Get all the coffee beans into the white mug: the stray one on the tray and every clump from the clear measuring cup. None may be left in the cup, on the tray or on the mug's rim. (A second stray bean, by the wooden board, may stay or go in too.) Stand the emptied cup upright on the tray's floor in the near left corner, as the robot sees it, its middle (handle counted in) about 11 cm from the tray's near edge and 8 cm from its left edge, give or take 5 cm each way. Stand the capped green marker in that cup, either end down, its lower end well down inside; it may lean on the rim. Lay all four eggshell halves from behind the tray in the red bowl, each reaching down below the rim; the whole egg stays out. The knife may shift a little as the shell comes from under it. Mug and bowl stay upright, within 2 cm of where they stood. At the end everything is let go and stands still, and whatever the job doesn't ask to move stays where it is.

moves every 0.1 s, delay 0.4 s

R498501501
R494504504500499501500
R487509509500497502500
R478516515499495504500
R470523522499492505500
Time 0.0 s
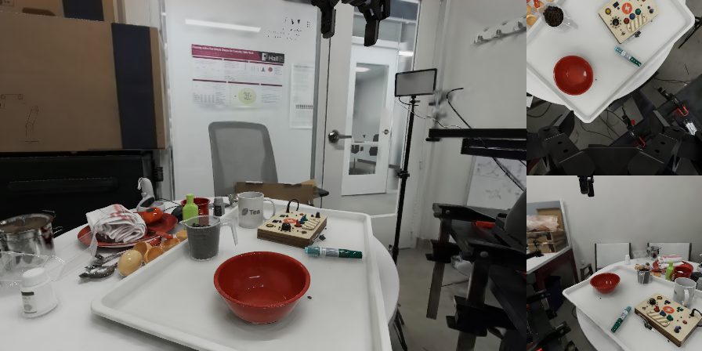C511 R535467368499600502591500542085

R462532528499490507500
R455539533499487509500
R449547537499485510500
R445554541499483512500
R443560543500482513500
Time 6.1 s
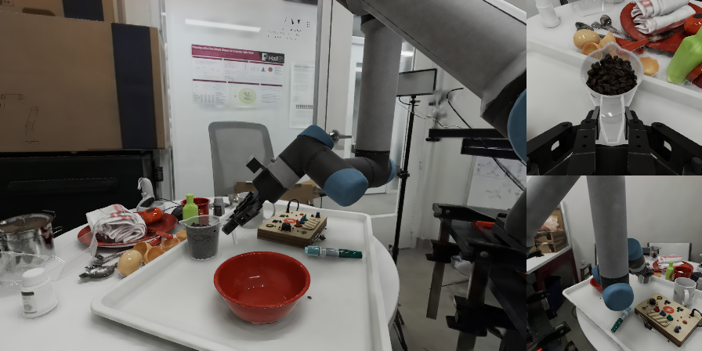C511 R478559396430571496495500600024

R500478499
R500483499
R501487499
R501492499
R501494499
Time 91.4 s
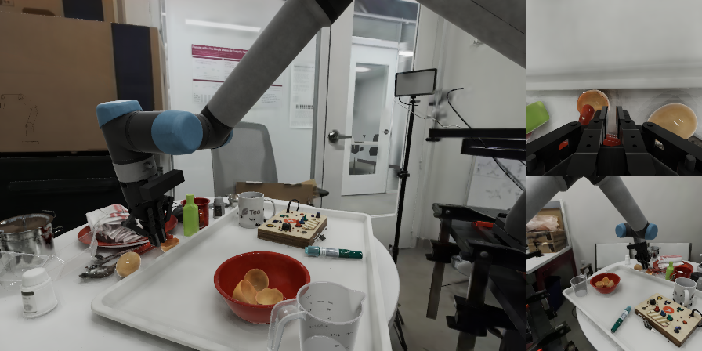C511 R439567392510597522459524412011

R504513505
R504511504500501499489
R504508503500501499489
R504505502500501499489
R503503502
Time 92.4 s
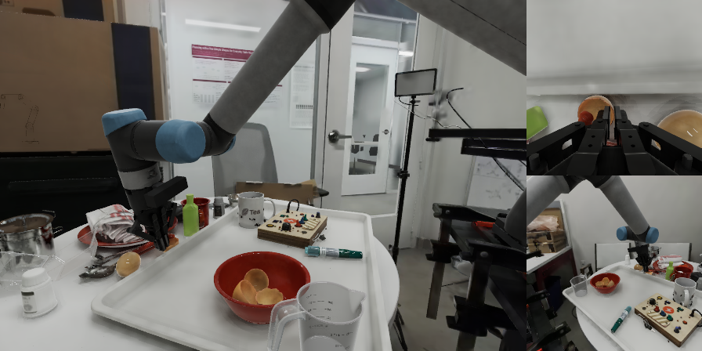C511 R440571393510597522458524412005

R494496487487500507495
R493496485490500505495
R492495485493500504495
R492494484496500502495
R491493484497500502495
R491489484
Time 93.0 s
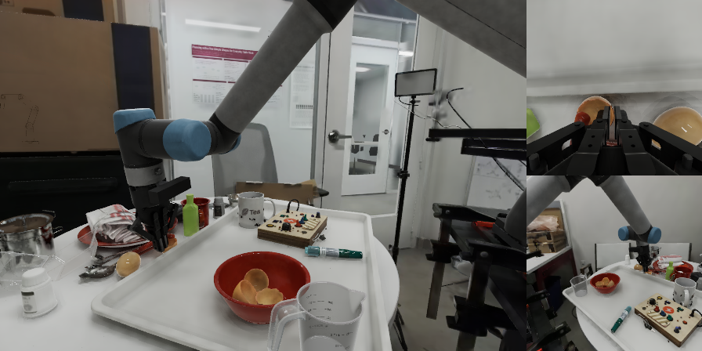C511 R439571391505599512457513411005

R490485484
R491480486
R491476488
R492473491
R493471494
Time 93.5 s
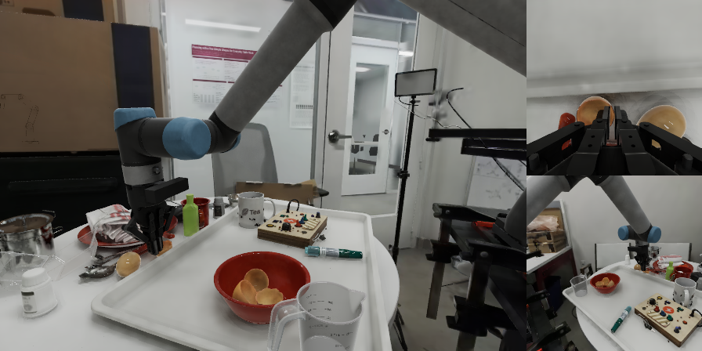C511 R438571387504600508456509410006

R494470496
R495469497
R496474498
R496480498
R496485498
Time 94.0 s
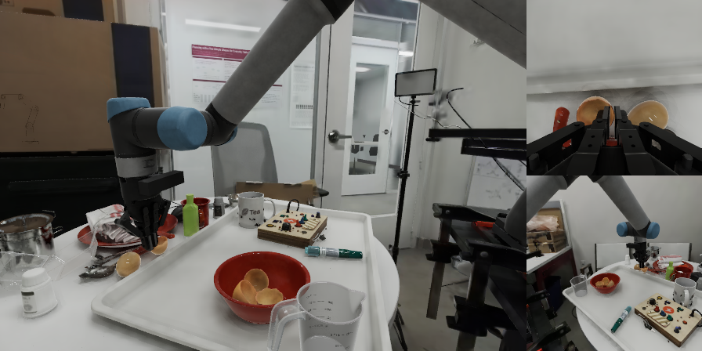C511 R436565385504600508456509410006

R496489498
R496491498
R496492498
R496492498
R497494499
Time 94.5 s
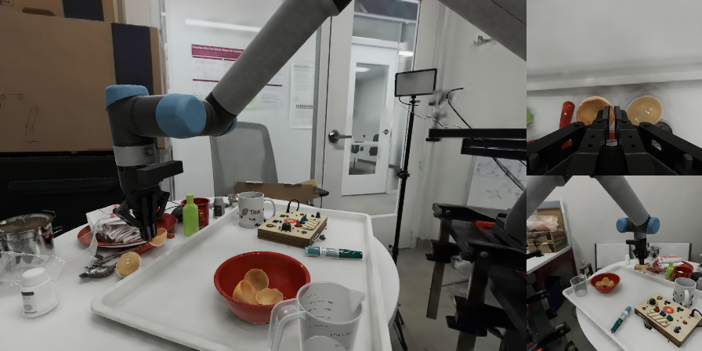C511 R436561385504600508456509410006

R498496499
hold
hold
R501502500
R501502501
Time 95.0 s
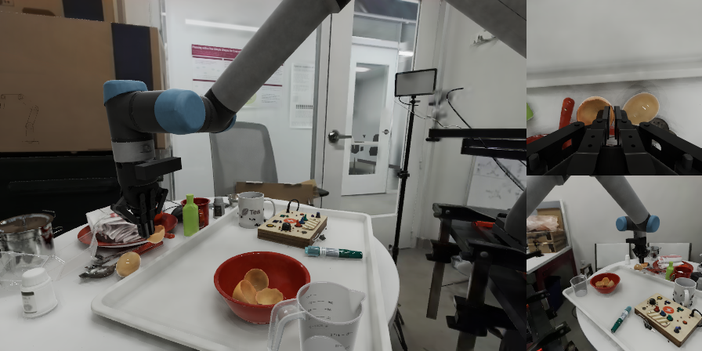C511 R435559384503600508457508410005

R501502501
R501502501
R501502501
R501502501
R501502501
R501502500
R504501499500499499495
R512498495500496499495
R525493488500491499495
R541486480500486500495
R558479472500481500495
R574475464500477500495
R589473456500473500495
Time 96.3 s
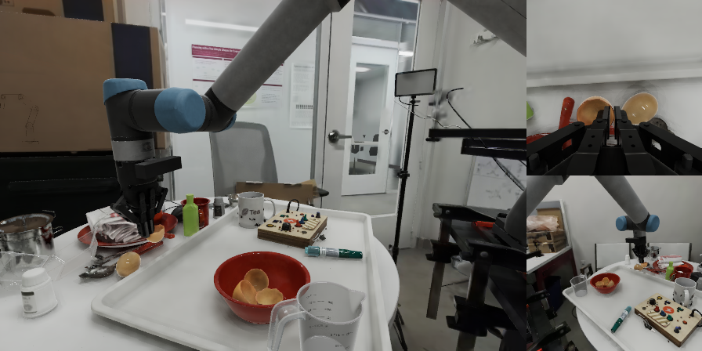C511 R438559383503600508460508409005

R601473450500470501495
R610475445500469501495
R616478443500468501495
R590484455500476500495
R589488456500477500495
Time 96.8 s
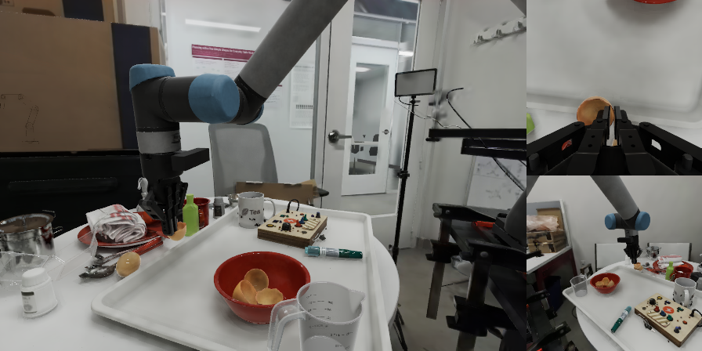C511 R457553374501600508479508402005

R585491458500478500495
R583493459500479500495
R576495463500481501495
R559496471500485501495
R540497480500490501495
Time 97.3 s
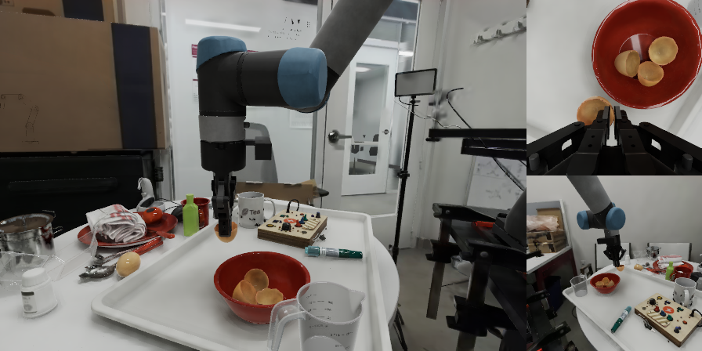C511 R487548360499600508507508401005

R523498488500494500495
R512499493500497500495
R506499496
R503499497
R502499498
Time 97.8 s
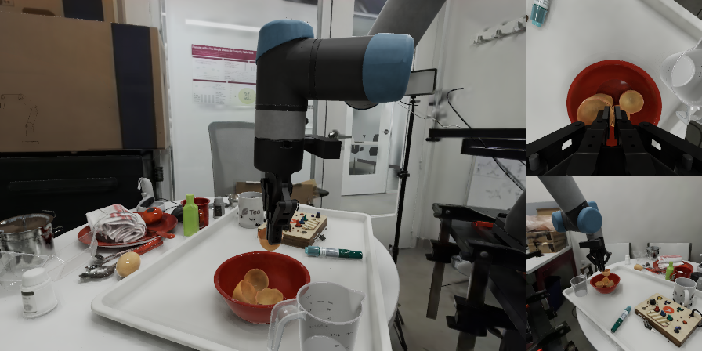C511 R505547351497600508523508403005

R501499498
hold
hold
hold
hold
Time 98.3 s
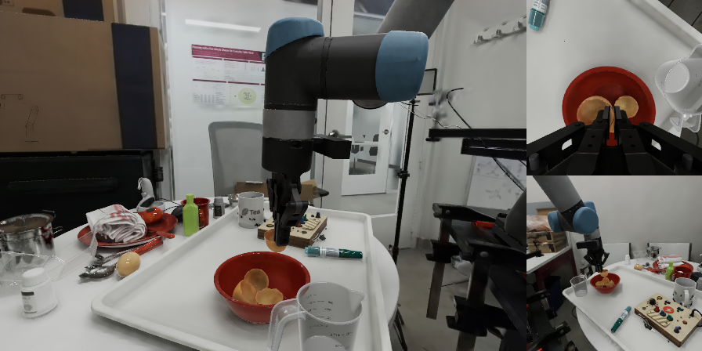C511 R507546350497600508524508403005

hold
R500505504
R501510506
R501516507
R502521507
R502523505
R502525504
R502526502
R502526502
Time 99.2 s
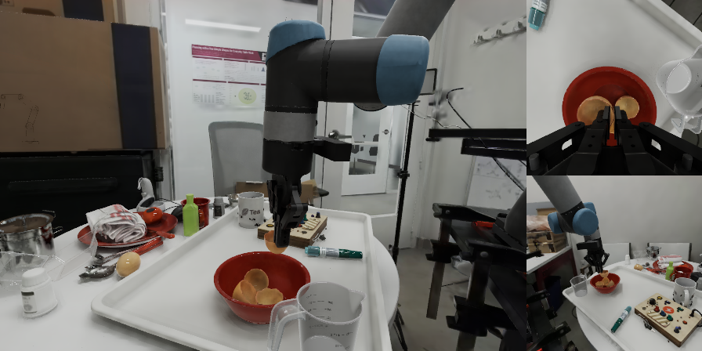C511 R507549351497600508525509403005

R502526501
R502526501
R502526501
R501527501
R501525501
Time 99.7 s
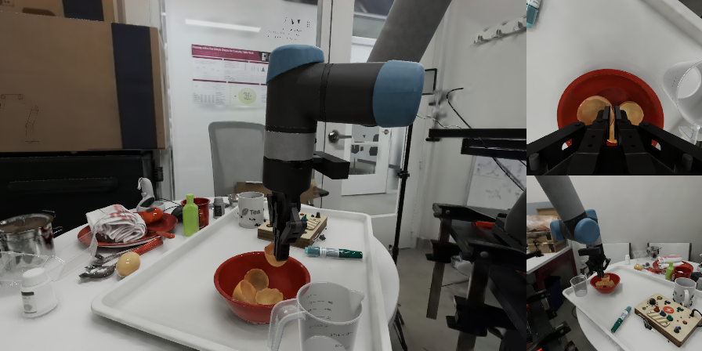C511 R507556351496600508525509403005

R501524501
R502518501500500500514
R502512501500500500512
R502508500500500500512
R502505500500500499512
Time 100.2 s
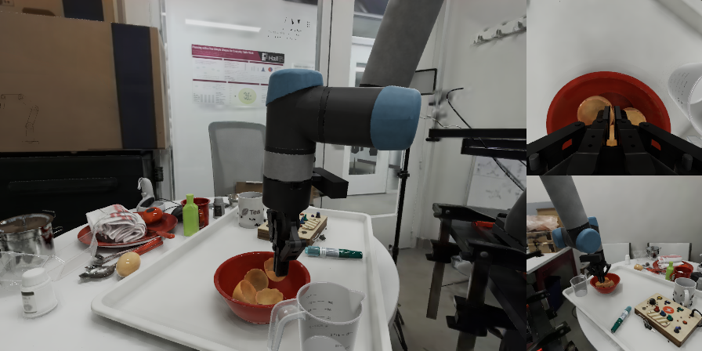C511 R507563351496600508525509403005

R502498500500500499508
R502492500
R502487500
R501482500
R500479500500500500506
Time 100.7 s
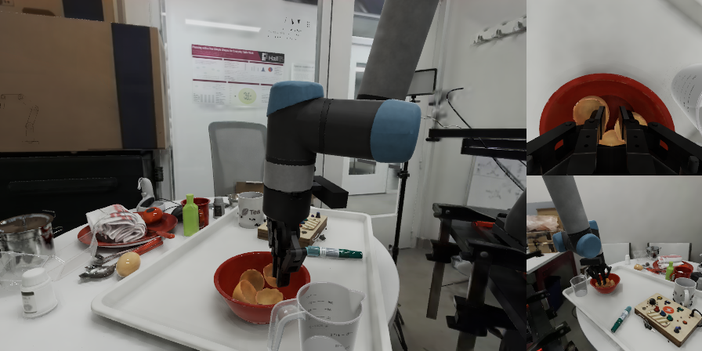C511 R507565351496600508525509404017

R500478500500500500506
R500478500500500500509
R500477500500500500509
R500477500500500500510
R499477500500500500507
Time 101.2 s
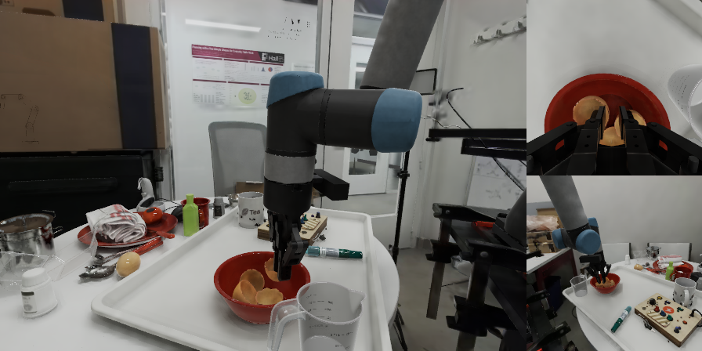C511 R507560351497600508525509404017

R499482501500500500505
R498487501
R498492501
R498495501
R498496501
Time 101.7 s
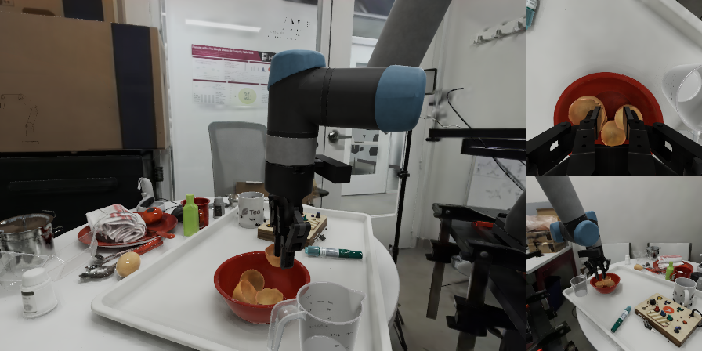C511 R508554351497600508525508404029

R498497501
R498498501
R499499501
hold
hold
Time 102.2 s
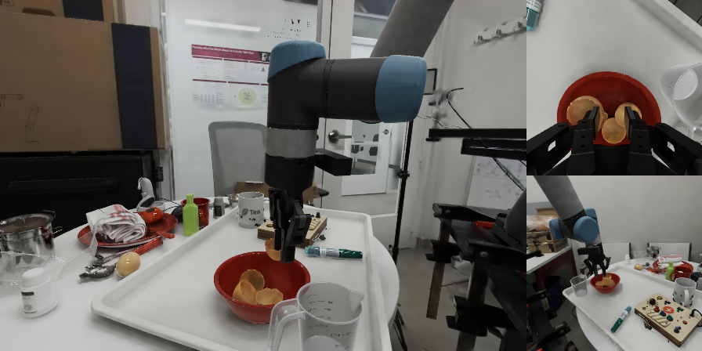C511 R508552351497600508525508403030

hold
R503503511500503498500
R512511539500510494500
R529522575499519487500
R549533607497528481500
R545529593497524483500
R560532599495527481500
R566530591494527482500
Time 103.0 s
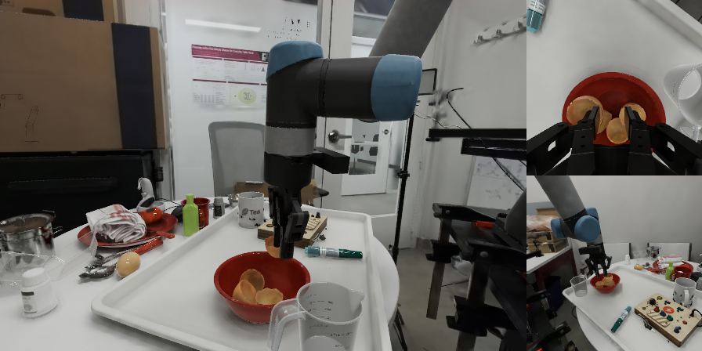C511 R509553356500600508521508402030

R562526577494523485500
R548520554495517489500
R532513533496511493500
R518508517497506496500
R510505507498503498500
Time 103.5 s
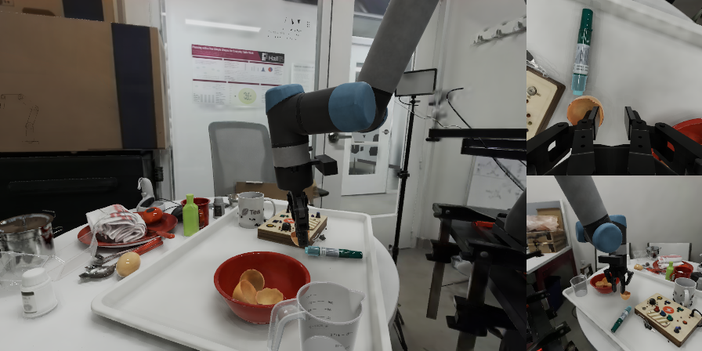C511 R525562386520598501494503400030

R505504503
R503503500
R502503499
R501502499
hold
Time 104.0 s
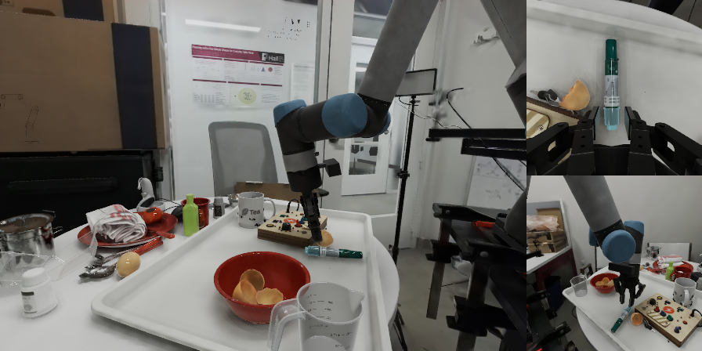C511 R532565395525597496485500401030

hold
hold
hold
hold
R502504499501499500500
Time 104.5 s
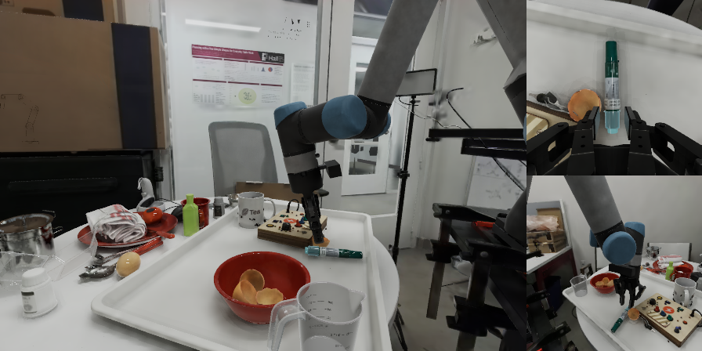C511 R533566395525597496484500401030

R504509498501497500500
R506514497500497500500
R508518496500497500500
R508520496
R508521497
R507519497
R507518498
R505513499500500499470
R504508499500500499470
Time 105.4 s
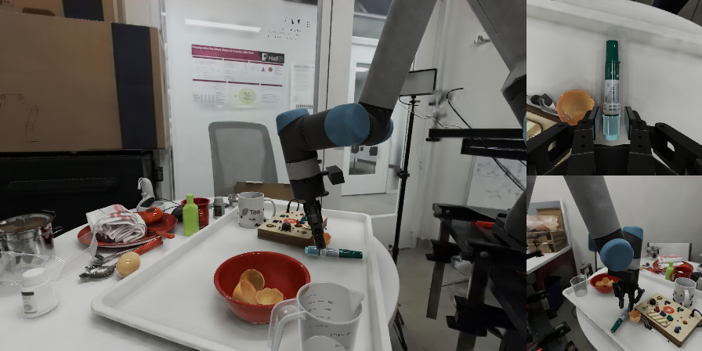C511 R534570394525597497487500401030

R504505500500500499470
R503502500
R503501500500500500478
R503500500500500500478
R503496500500500500478
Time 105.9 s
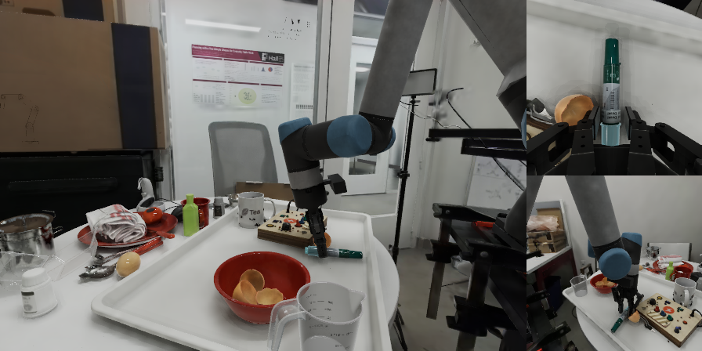C511 R535574394526597497488500401022

R502491500
R501487500
R501484500
R501482500
R501481500
